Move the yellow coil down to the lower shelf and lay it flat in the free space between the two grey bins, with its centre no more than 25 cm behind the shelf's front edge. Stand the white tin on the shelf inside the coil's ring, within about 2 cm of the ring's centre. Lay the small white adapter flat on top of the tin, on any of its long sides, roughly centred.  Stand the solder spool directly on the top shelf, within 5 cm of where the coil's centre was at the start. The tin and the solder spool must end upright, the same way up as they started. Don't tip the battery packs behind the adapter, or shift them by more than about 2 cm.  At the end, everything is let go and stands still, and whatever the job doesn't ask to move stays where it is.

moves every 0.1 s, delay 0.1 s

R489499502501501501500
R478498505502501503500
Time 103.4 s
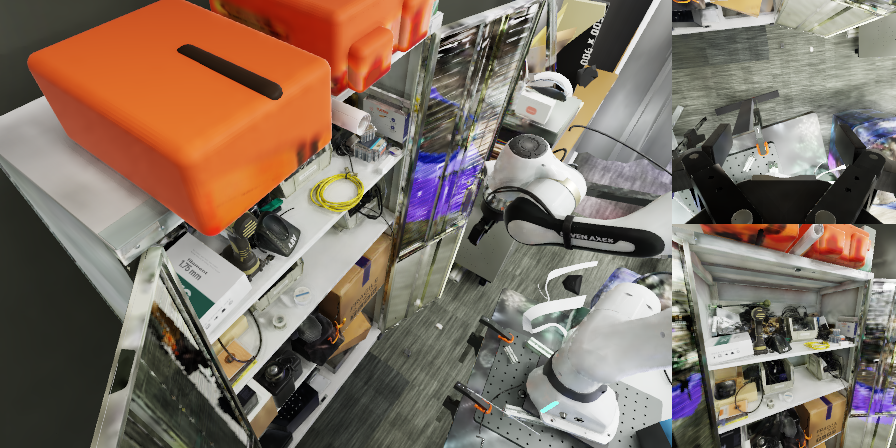C550 R596722430505598517571485569087e671634330

R458495510503503506500
R441493513504504508500
R426492517504506509493
R417492519505506510493
R412492521505507511492
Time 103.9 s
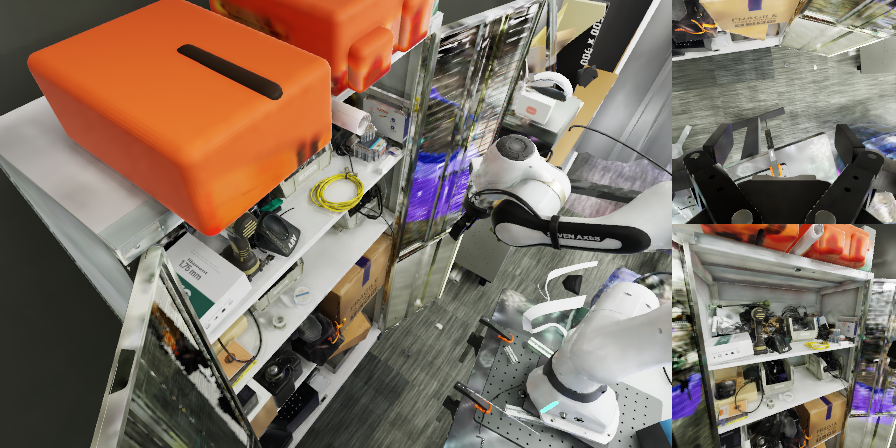C550 R581720433497597523573486567083e666631335

R410493522505507511500
R410493522505507511495
R410492522505507511500
R410492523505506511495
R411491525506506510500
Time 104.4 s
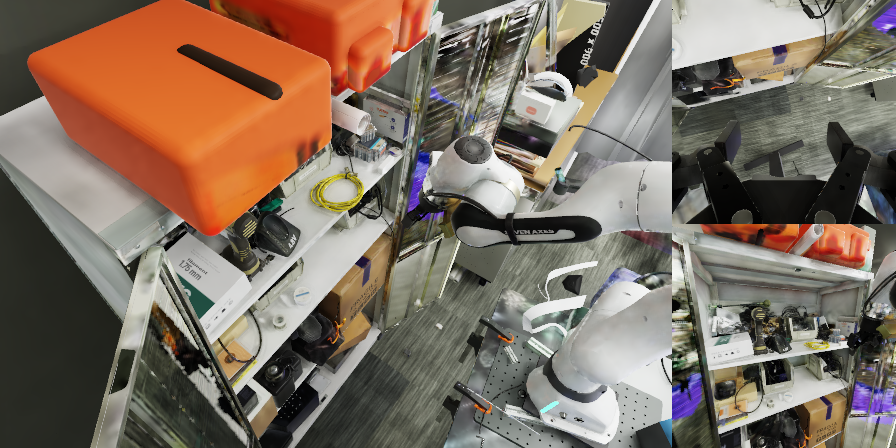C550 R550717439486594531579492561075e651627347

R412491527508506509494
R412491529508506509500
R412492530509506509494
R412492531509506510500
R417492530508506509500
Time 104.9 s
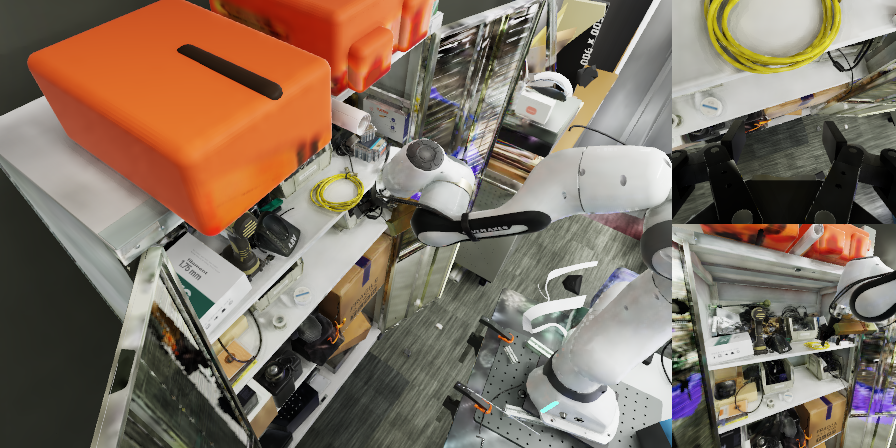C550 R519714445477588541583496555067e634627360

R422492528507505509500
R436493524506504507500
R447494520505503506500
R465495513504503504500
R479496509503502503500
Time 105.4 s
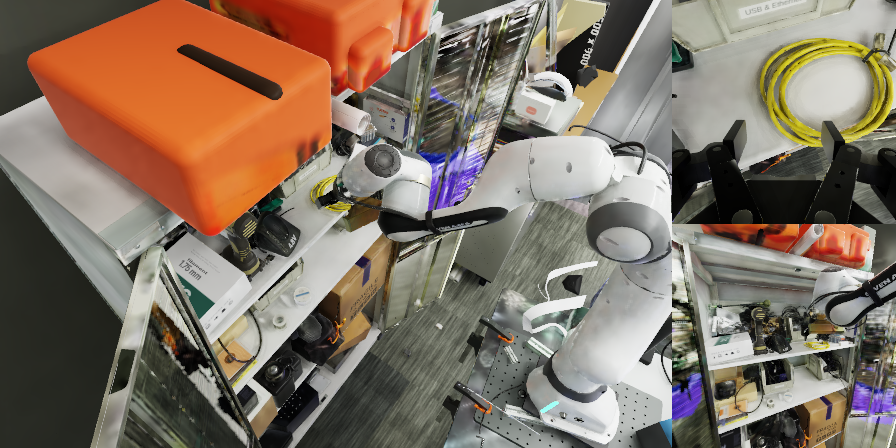C550 R498712451472583548586499552066e620632372

R490496506
R495495504
R497495503
R498496503
R498498502
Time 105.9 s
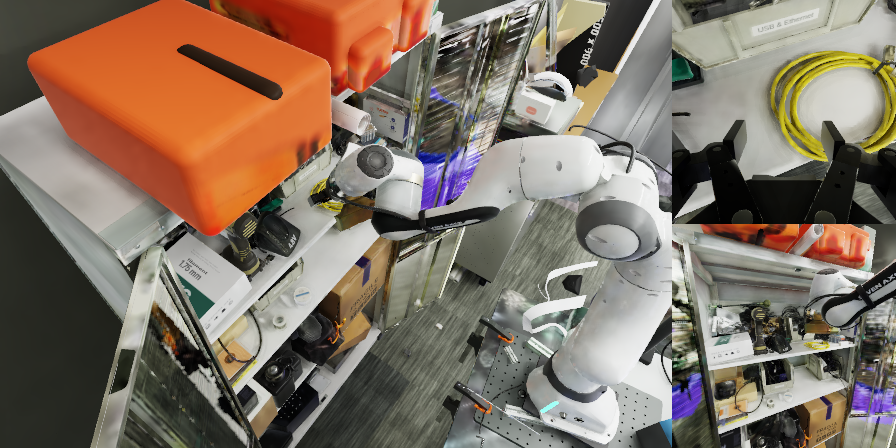C550 R493712453470582550586500551066e617633374

hold
hold
hold
hold
hold
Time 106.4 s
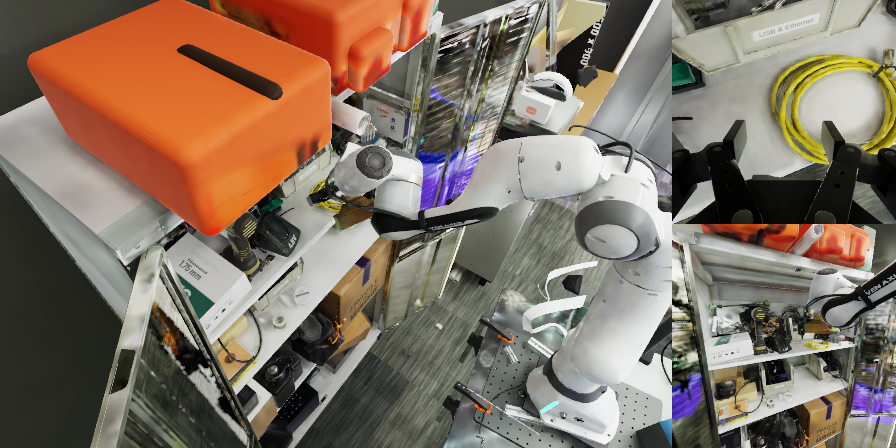C550 R492711453470581551586500550066e616634374

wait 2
R498504506
R495508513
R490516522
R486521529
R485525527
R486526523
R488524516
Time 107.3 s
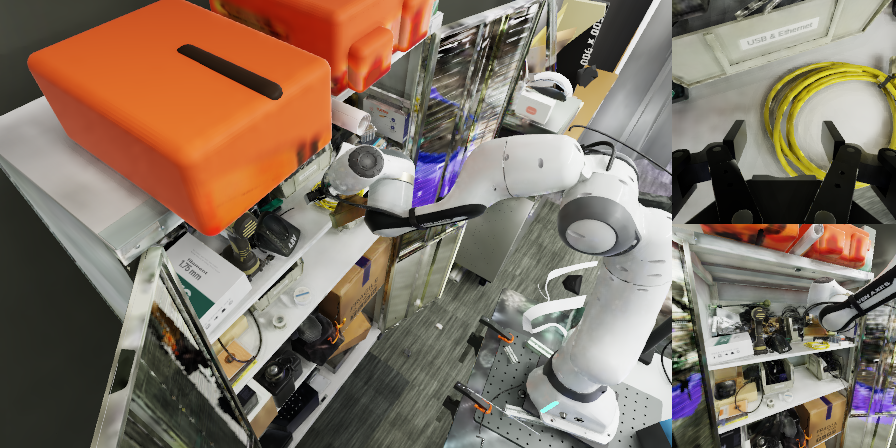C550 R490716459472581551587499549066e613636378

R490520510
R493512506
R494505503
R496499502
R497497501
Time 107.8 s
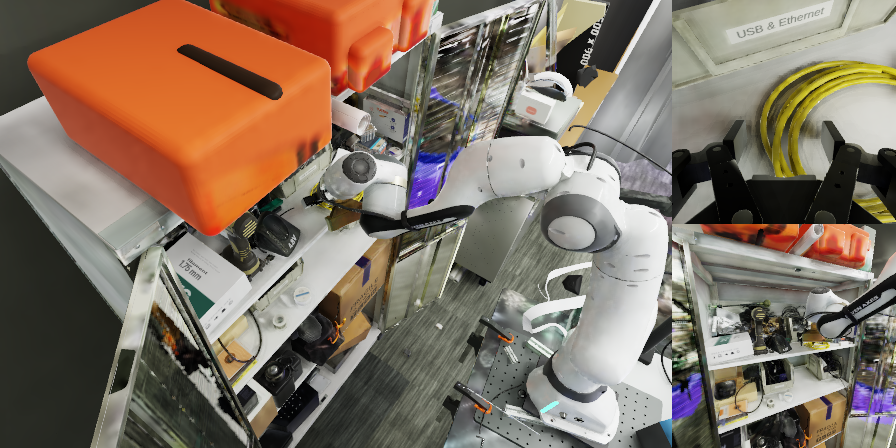C550 R488724463472582551587499550066e608640383

R497497501500499502460
R498498501500499502460
R499499501500499501460
R500500500500499501460
R500501499500500500460
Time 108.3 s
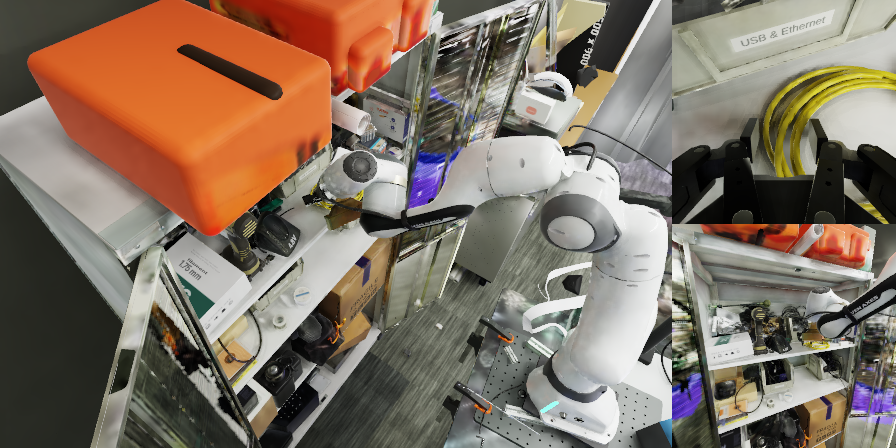C550 R487723464471581551587500550042e608640383

R500502498499500500461
R500502498499500500461
R501501498499500500461
R501501498
R501501498
R501501498
R501501498
R501491497
R502480496
R504472493
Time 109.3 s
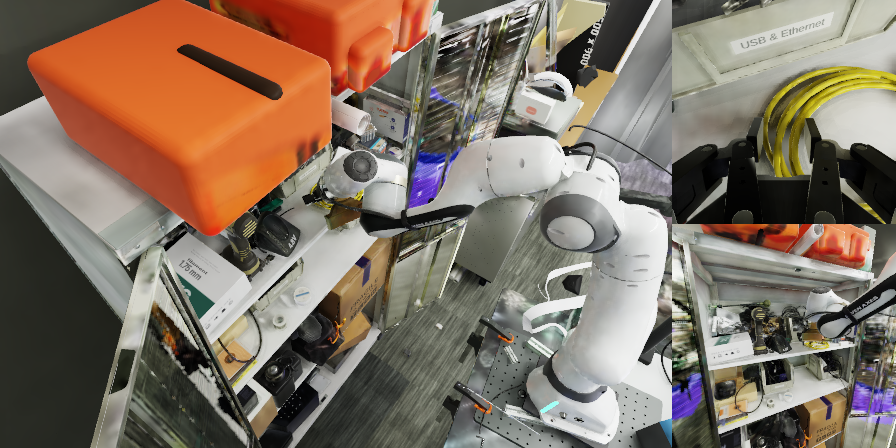C550 R487723464471581551587500550038e608640382

R506465491
R508471493
R509479495501499497490
R509488497501499496490
R509494498500500496490
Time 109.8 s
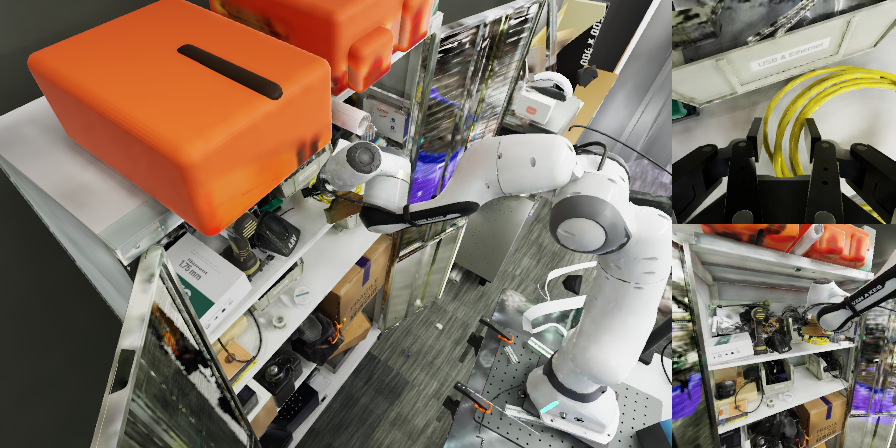C550 R486715462468580550587503550038e610638380

R509496498500500496490
R508496498500500497490
R507495498
R505495499
R504497499
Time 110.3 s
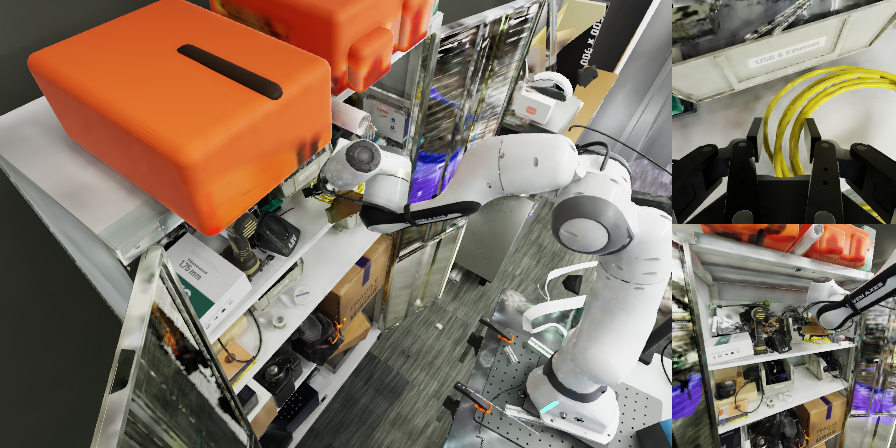C550 R487715461470581550587501550038e611638380

R503499500
hold
R501502501
hold
hold
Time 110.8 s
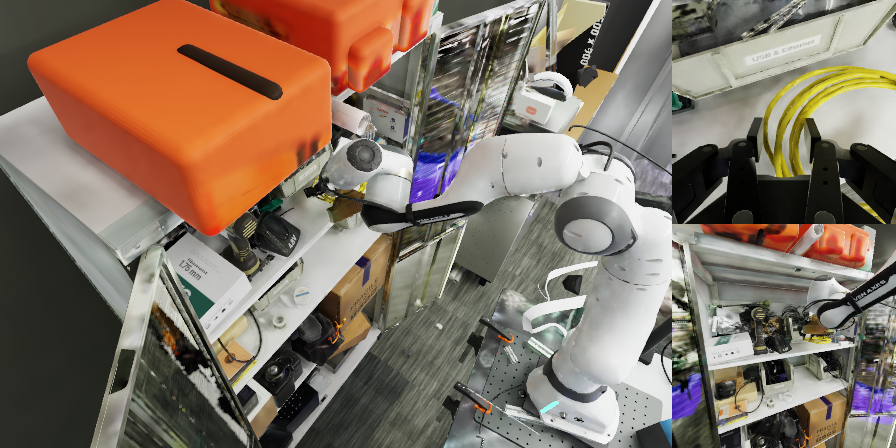C550 R489714461471581551587500550038e612637379

R498500501
R498499501
R498499501
R498499501
R498499501
R498499501
R498499501
R498499501
R498499500
R498500500
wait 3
R508500494499499499490
R516499487497498498490
R533498473495495496490
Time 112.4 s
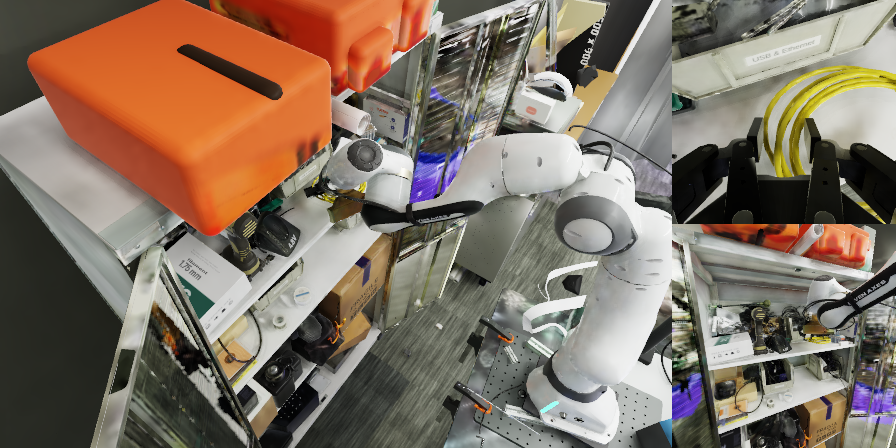C550 R489714461470581550586500550038e613636378

R549496461493494495490
R564495450492492494490
R574494443491491493490
R578506441492490492490
R579518441492489491490
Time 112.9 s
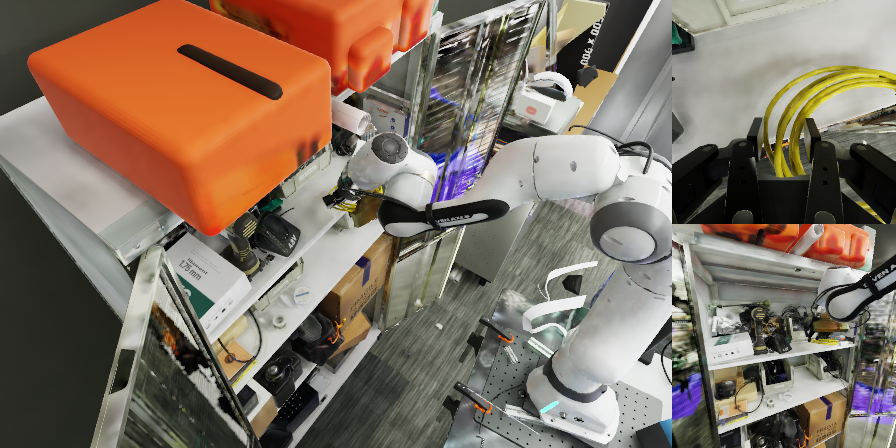C550 R500713450470587540582502557038e622631371

R568542451493489492490
R555560461494489493490
R536575476496489495490
R520583486498489497490
R509586492498489498490
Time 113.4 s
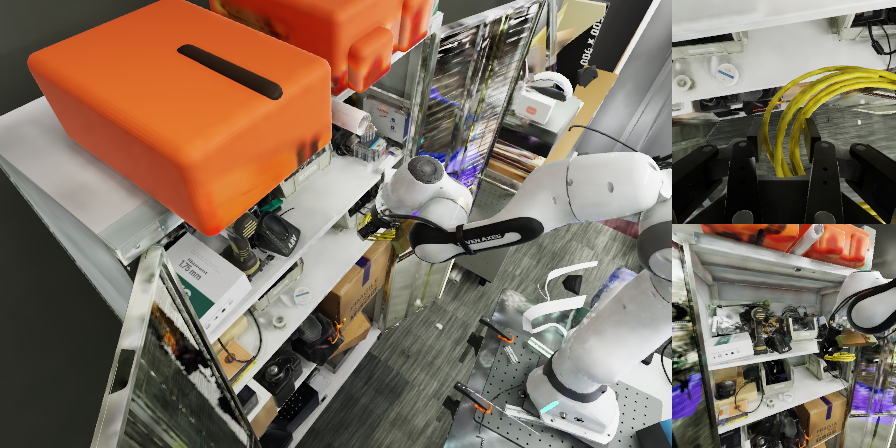C550 R522729433474593527572500569038e632627360

R502588497499489499490
R498588501500489499490
R496589503500489498490
R491589506500490499490
R486588509500491501490
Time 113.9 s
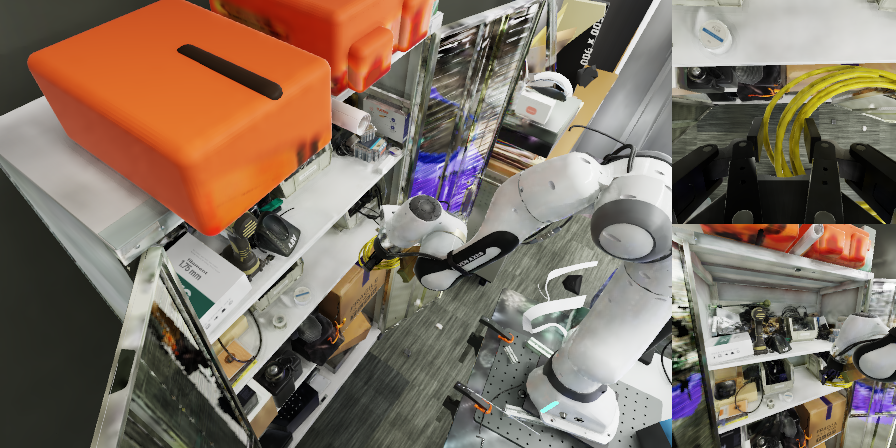C550 R524760431472593522562500579038e621632373

R472582518502491504490
R459577527504491506490
R445561539506492509490
R434547548508492511490
R428534554509493512490
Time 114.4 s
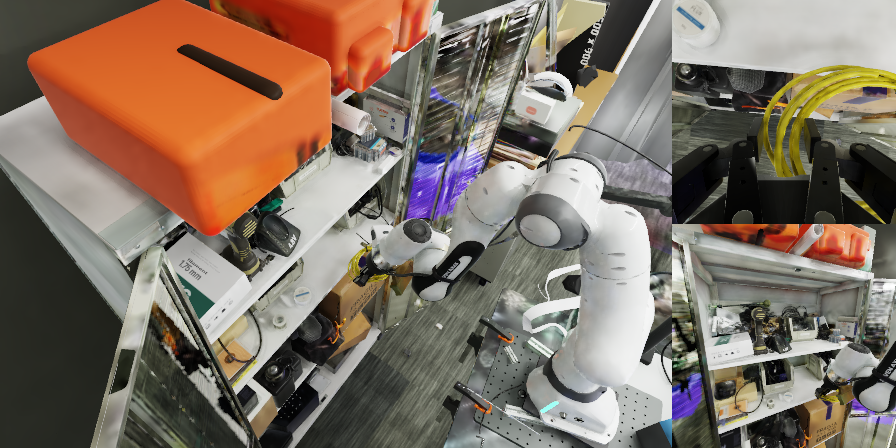C550 R516785438463590521553502585038e602647389

R426525556510493513490
R428520552509494510490
R429519546507495507490
R435520538504496504490
R440522533502497501490
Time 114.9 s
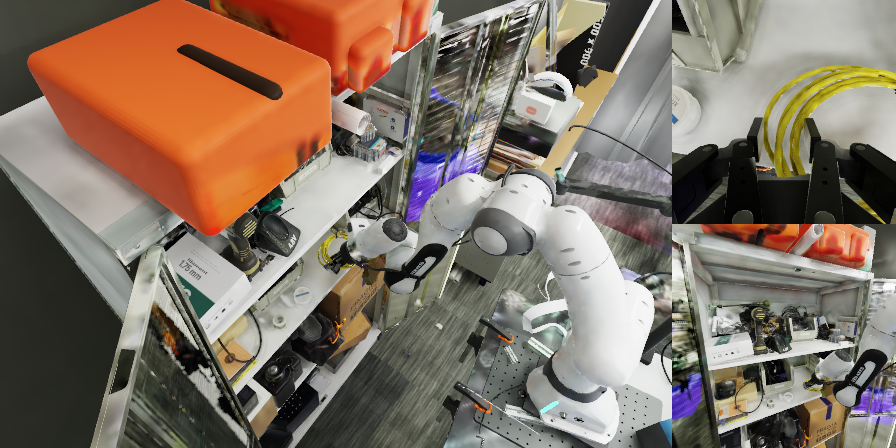C550 R492791456449582527549501587038e590666399

R456526524502497499490
R469529518502498499490
R480531510501498498490
R487532505501498498490
R491524502501498497490
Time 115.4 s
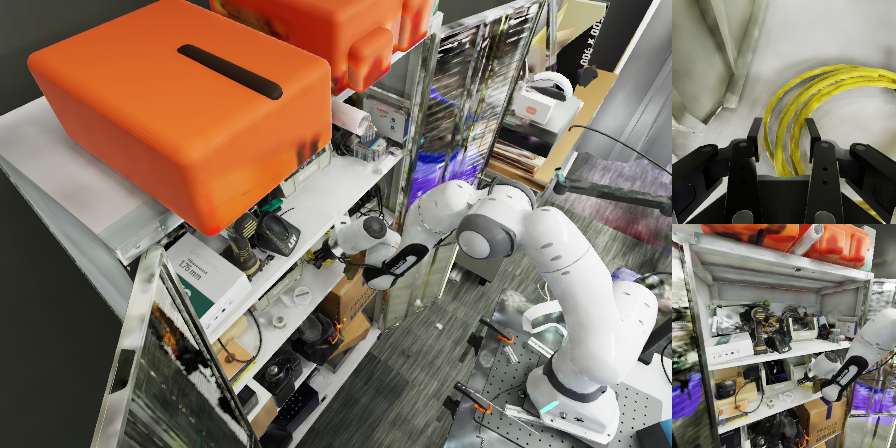C550 R479797464447580527548502588038e587679405

R494517501501498497490
R495511500501498497490
R496508499501498497490
R498507498501498497490
R499508497501498497490
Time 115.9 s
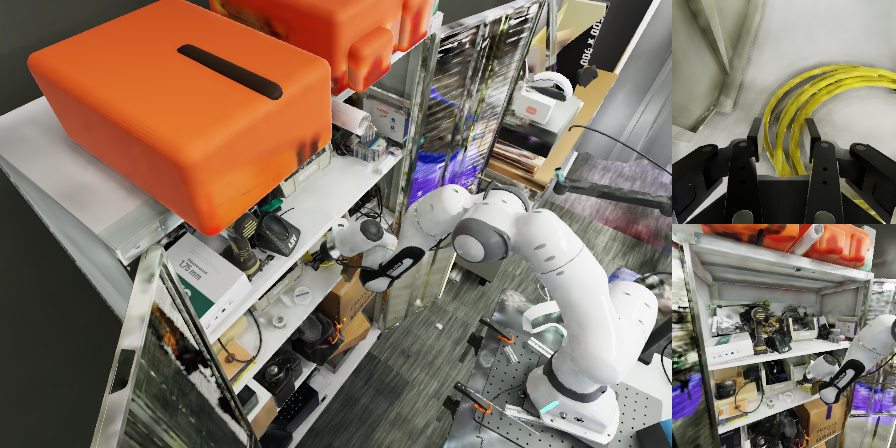C550 R478800465447580527548502588038e586684406

R499508497501498498490
R499506498
R499504498
R500504499
R500503499
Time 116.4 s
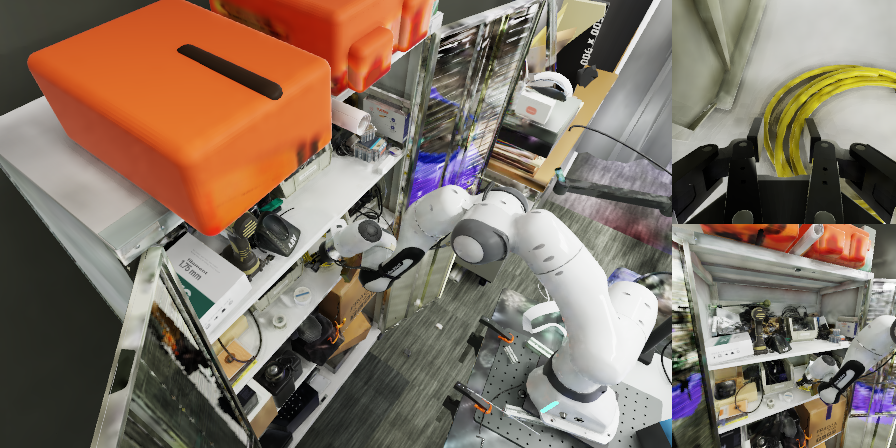C550 R477802464448581527546500589038e586685406

R500503499
R500503499
R501503499499501500518
R501502498499501500518
R501502498499501500518
R500501499499501500513
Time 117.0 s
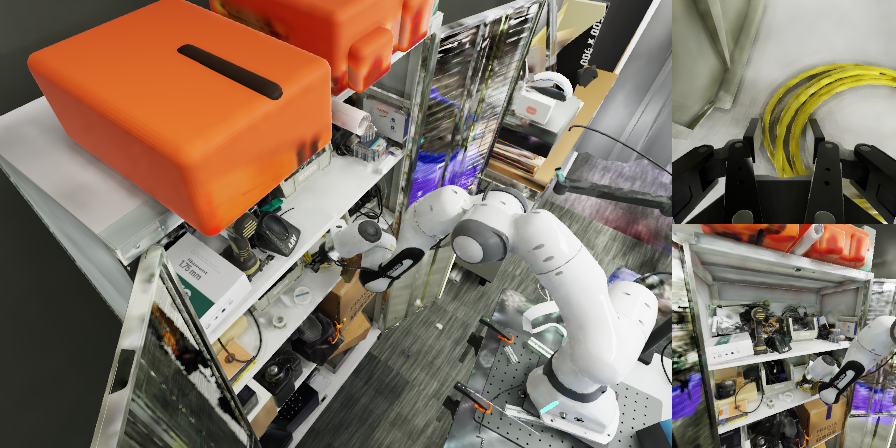C550 R477802464448581527546500589043e586685406

R499498500
R499496501
R500496501
R501497501
R501498500
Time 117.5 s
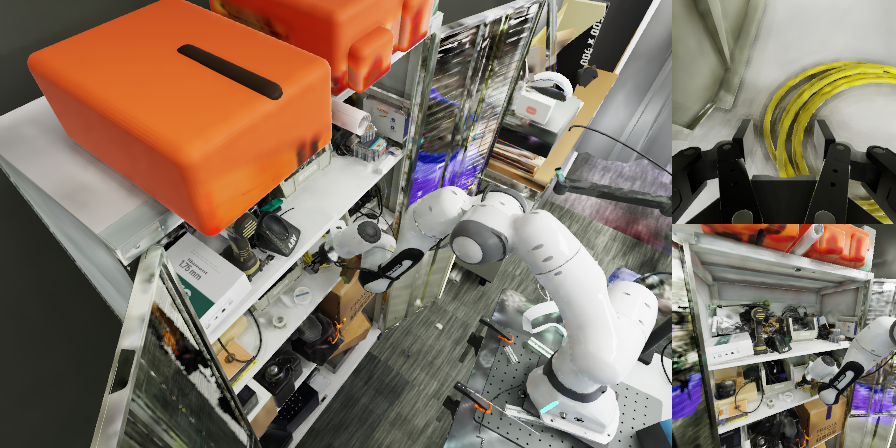C550 R477803464448581527546500589056e586685406

R502498500
R502499500
R502498500
R504489498
R507479497
R515468485
R525462473
R535468452
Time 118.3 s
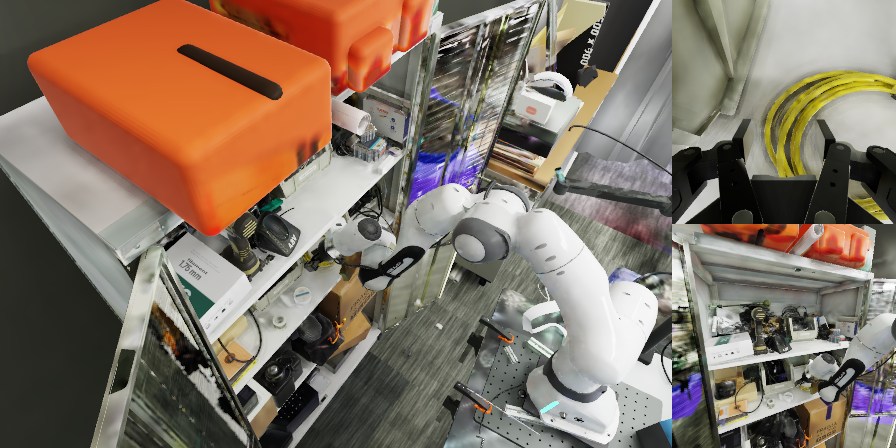C550 R477799464447581527547500588056e586683406

R542475435501500500500
R538483421501501501500
R532487415500503502500
R521488420500504502516
R513489429501504502516
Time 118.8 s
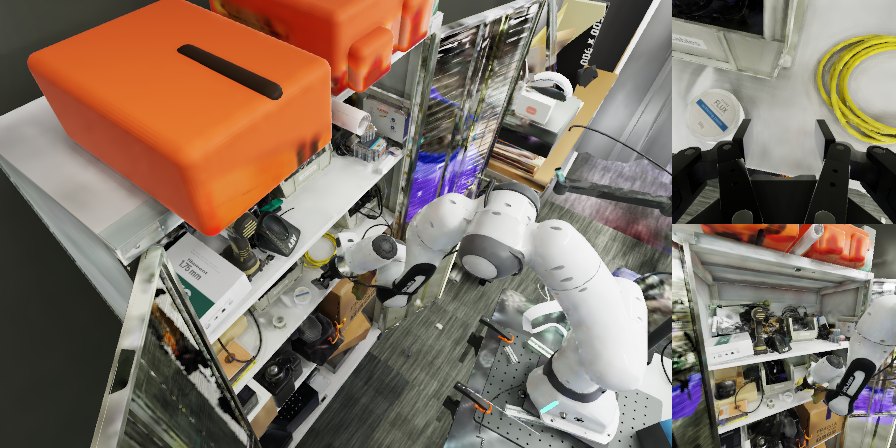C550 R485793444448581527546500589056e582668389

R509489447501504503530
R506489463502503503521
R507489483502502503514
R506489498502502503505
R506489506502502503500
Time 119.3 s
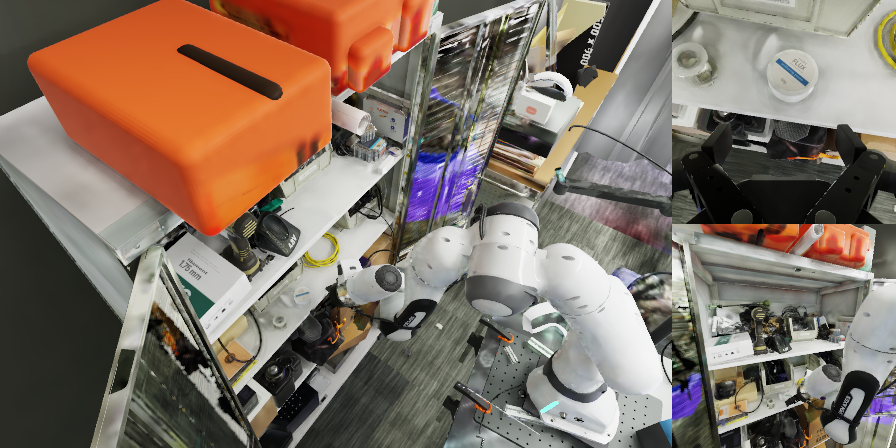C550 R487793420448581528548500588087e577663368

R505489508502502503500
R503489505502501503500
R502489503501501503500
R502491501
R501494500
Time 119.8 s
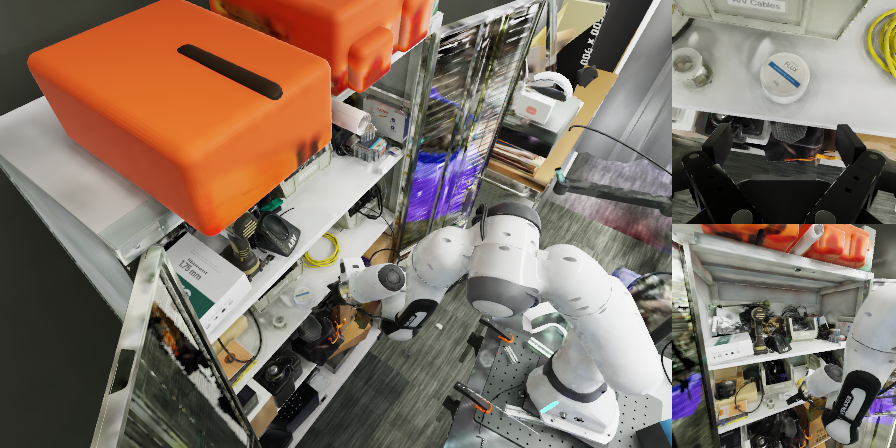C550 R487792422448580529549500587087e577663367

R501497500
hold
hold
hold
hold
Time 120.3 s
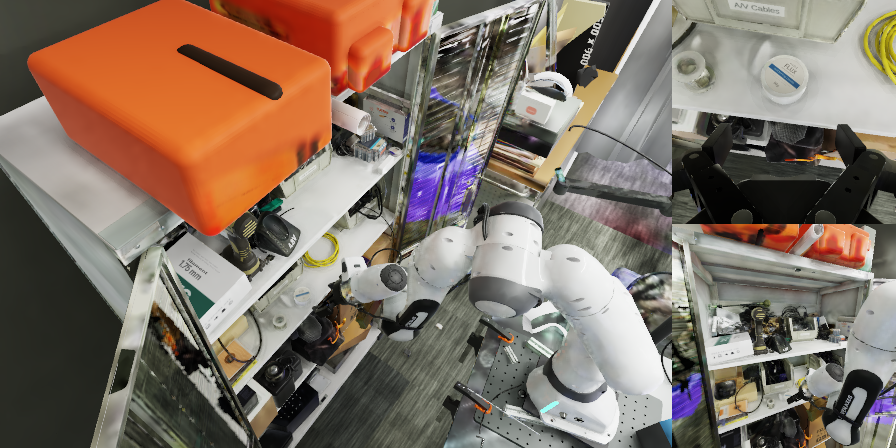C550 R488790422447579530550501587087e578662367

hold
hold
R490504506
R482507511
R468513518
R458520524
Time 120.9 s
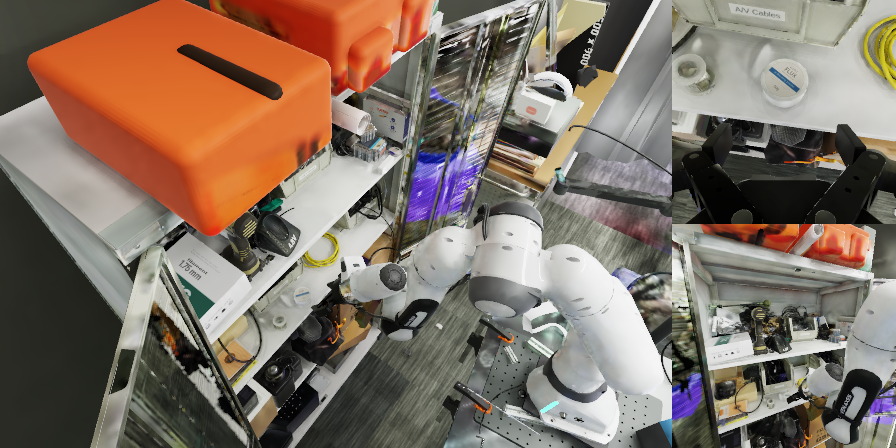C550 R487789423446579530549500587087e577663367

R457528525
R459534523
R469537517
R477537512
R484529507
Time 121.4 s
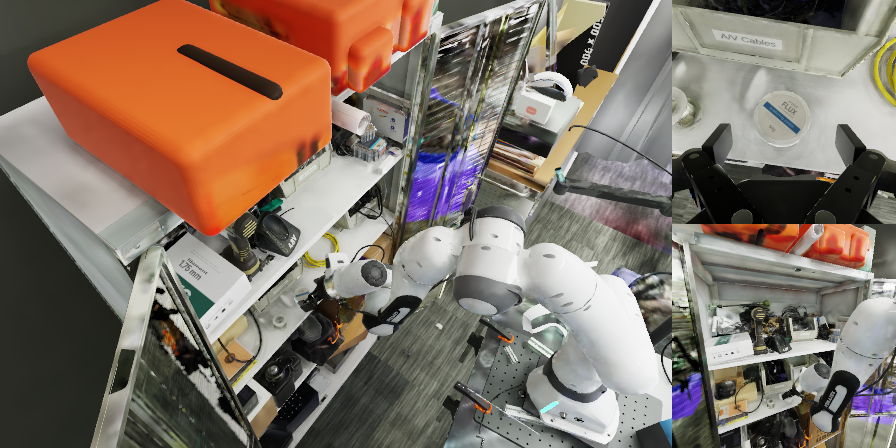C550 R476795429447579531550500587087e573671372

R488521504
R490513503
R491509502
R493507502499500500460
R494508502499500500460
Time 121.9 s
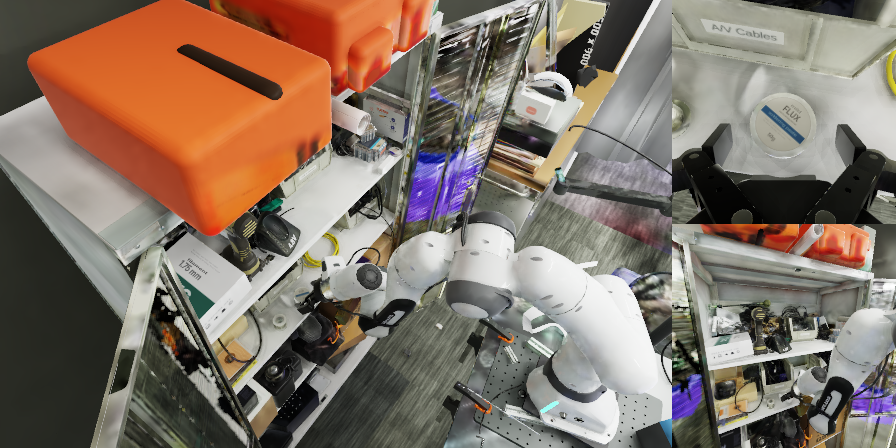C550 R474800430446579531549499587086e571676374

R496508502499500499460
R497507501499500499460
R498504500499500499460
R499501500500500500460
R501501499499500500460
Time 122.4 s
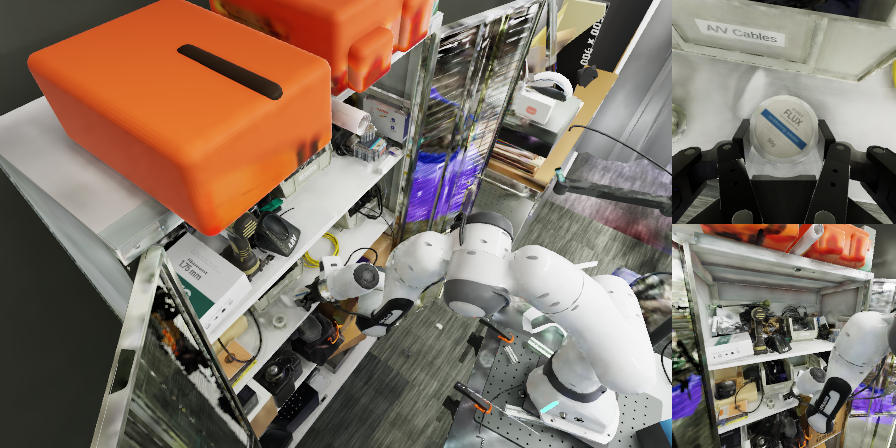C550 R472801431447579530549500587056e571678375

R502501498499500500460
R502501498499500500460
R502501498
R502501498
R502501498
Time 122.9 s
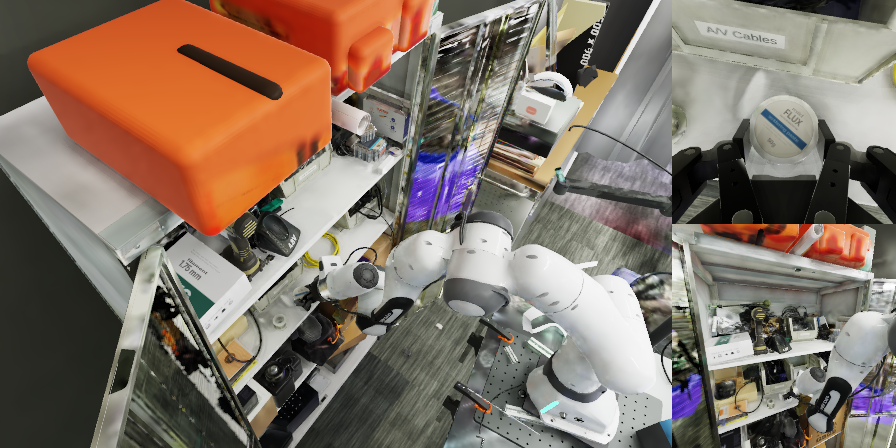C550 R472801431446579530549500587055e571678376

R502501498
R504490497
R505480496
R508472495
R511464494
R511467496
R510474497
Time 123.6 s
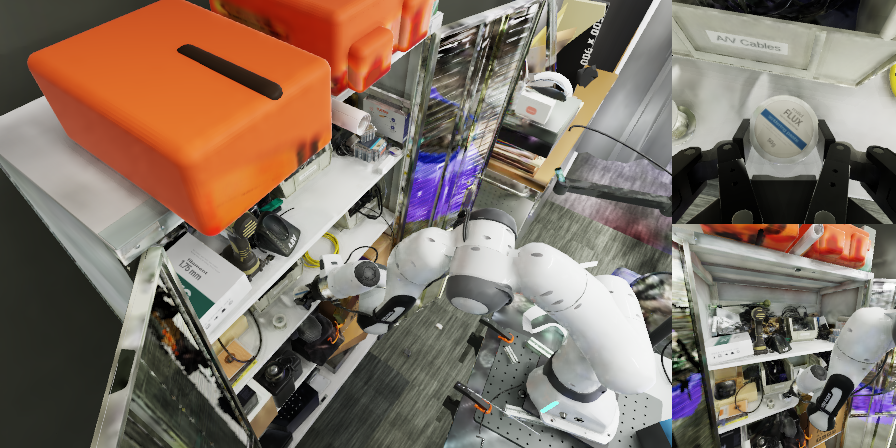C550 R472798430446579529549501587055e572675375

R509482497
R507487497
R505489498
R504489498
R503490499
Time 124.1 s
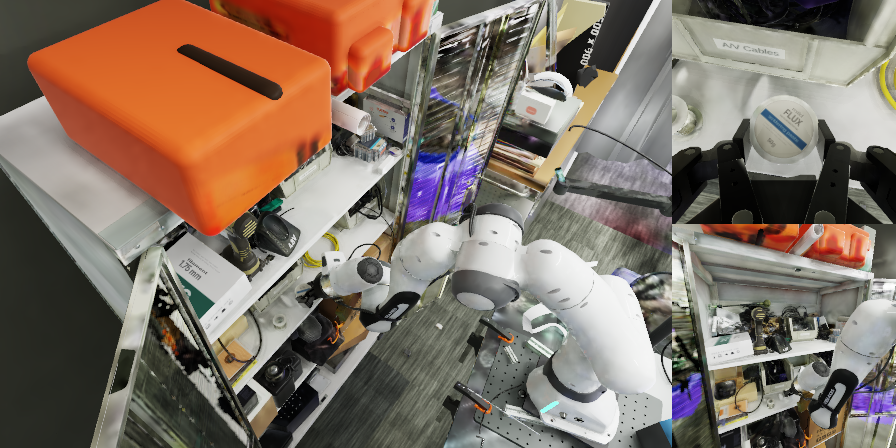C550 R474795430446579529549501587055e574671375

R502492499
R502495500
R501498501
R501500502
R500502503
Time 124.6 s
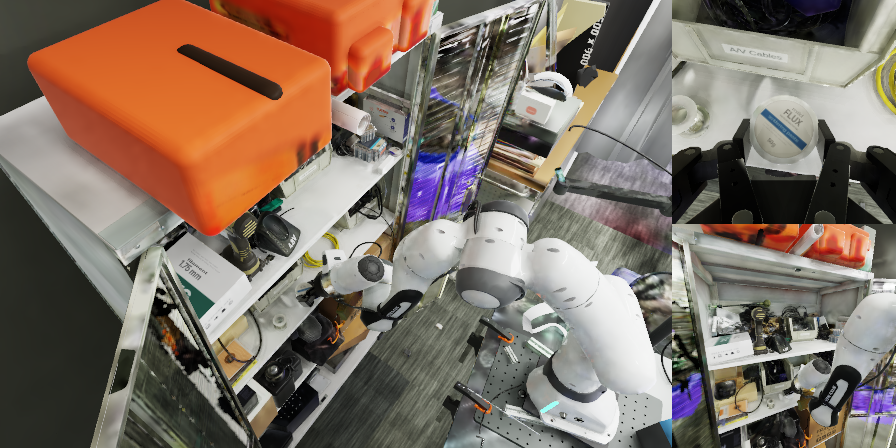C550 R475792429447579529549501587055e575668374

R499502502
R499501502
R498501501
R498501501
R504501510501502501490
R510501520
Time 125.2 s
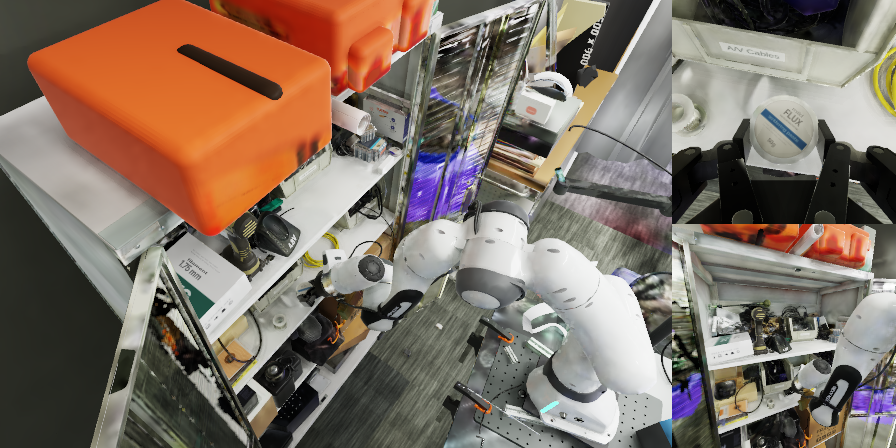C550 R475792429447579529549500587055e575668375

R521502537500504501490
R529502550500506501490
R535501563499506501490
R537499569499506502490
R527498570499505503490
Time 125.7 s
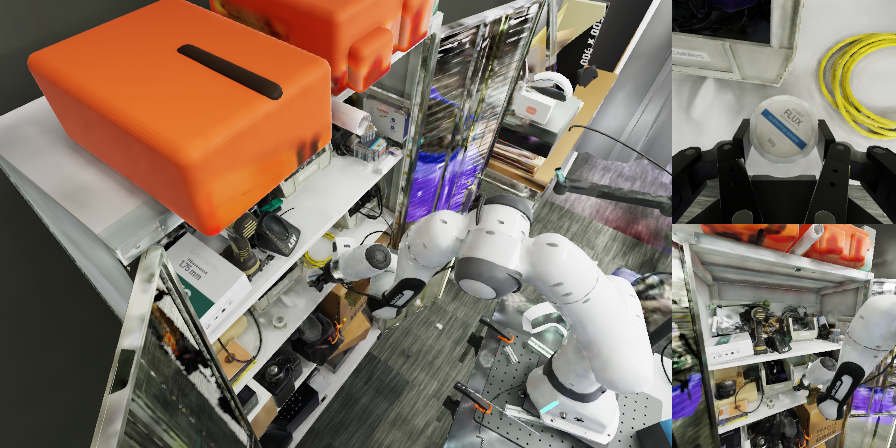C550 R483793442450580534554498584055e577668379

R515496571499505503490
R496495567499504503490
R482499564499503503490
R474508553500502503490
R473518543500501503490
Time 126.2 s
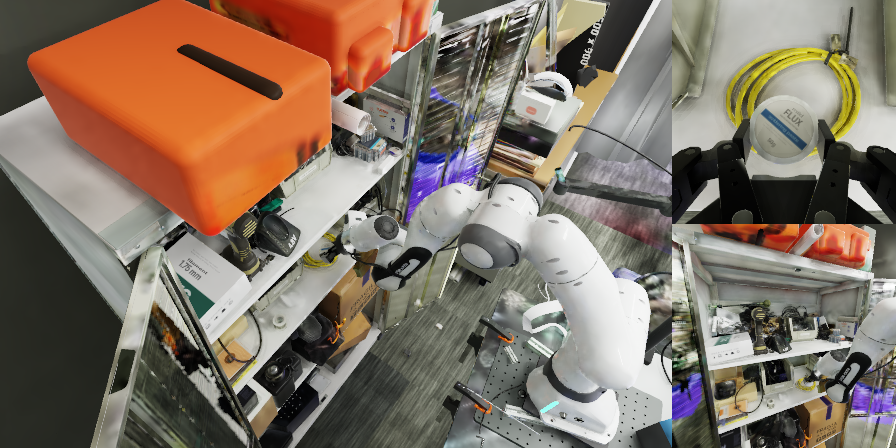C550 R492791470453580537561499579055e584671396

R477526528
R481529517
R485528511
R488525509
R490516509
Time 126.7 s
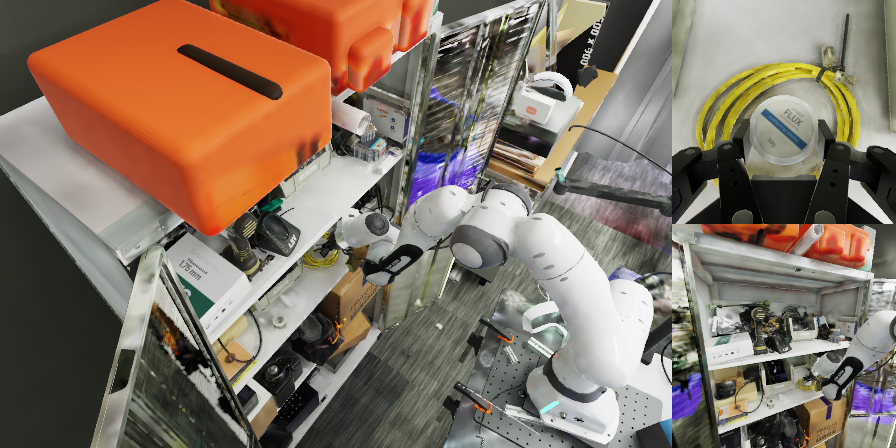C550 R488798477454580538562499579055e584680402

R491509508
R493504508
R494502507
R495502506
R496503506
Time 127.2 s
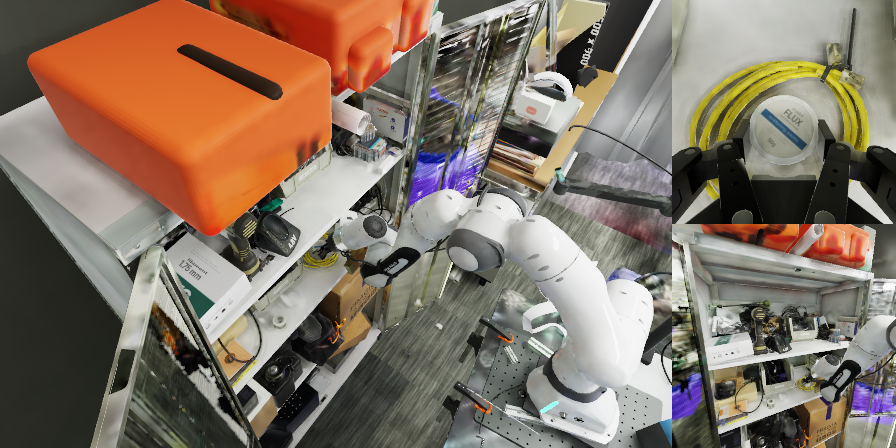C550 R486801478453580538562499579055e583684403

R496503505
R497502504
R498502501
R499502499
R500502498
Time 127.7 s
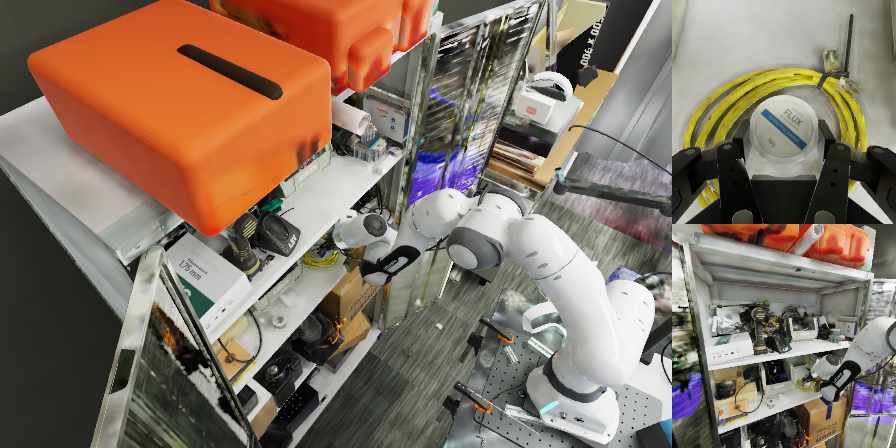C550 R485801480452579538562500579055e584686404

R500502497
R501502497
R501502497
R501502497
R501502497
R501502498
R501502498499501500514
R501502498499501500513
R501502498499501500513
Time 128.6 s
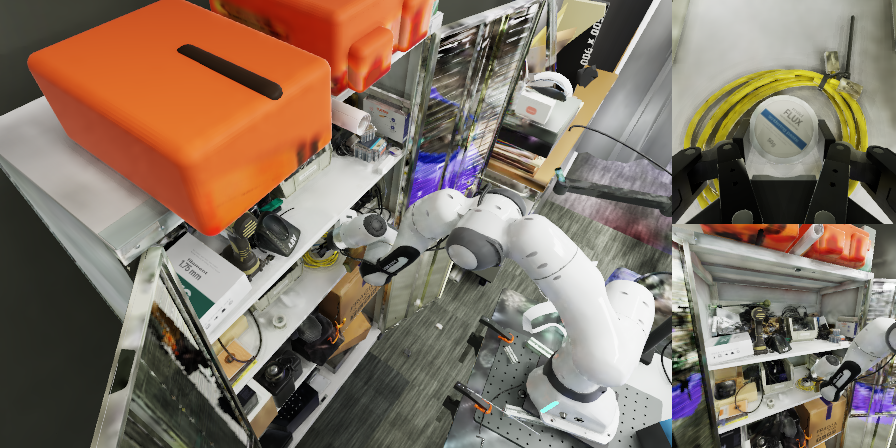C550 R485802480451579538561500579058e584686404

R501500498500501500509
R500495501
R499492503
R500492503
R500493503
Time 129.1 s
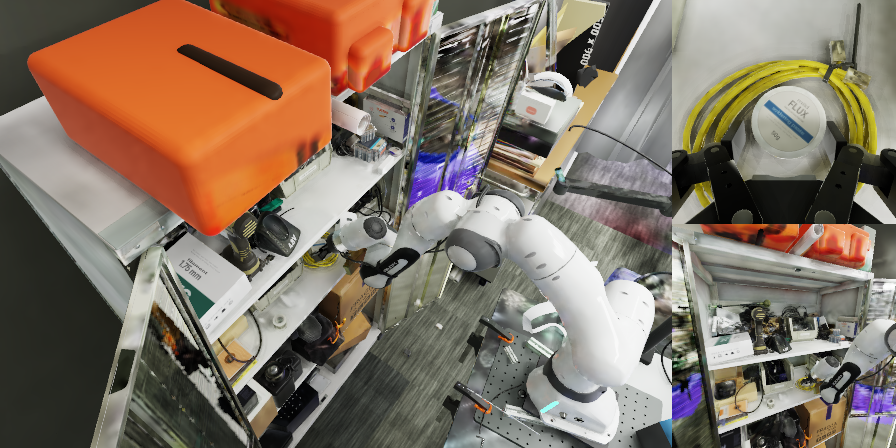C550 R485804479452579537562501579069e583687404

R501494502
R501496501
R501498500
R505490497
R508482495
